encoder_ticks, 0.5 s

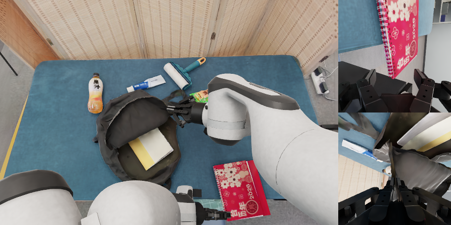R joints -12 9 28 -137 100 140 -7, 524 3 188, 33 79 -52, -93 37 -3, 4. L joints -27 21 -29 -152 -145 138 48, 165 -186 38, -2 -83 -56, -1 -56 83, 66. Camera 220 -11 863, 39 3 -92, 3 -100 -2
1908,2151,2362,491,3184,3639,1968,4,1737,2287,1715,321,398,3619,2598,66

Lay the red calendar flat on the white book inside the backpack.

1863,2223,2329,422,3339,3485,1642,0,1737,2287,1715,320,398,3619,2598,66
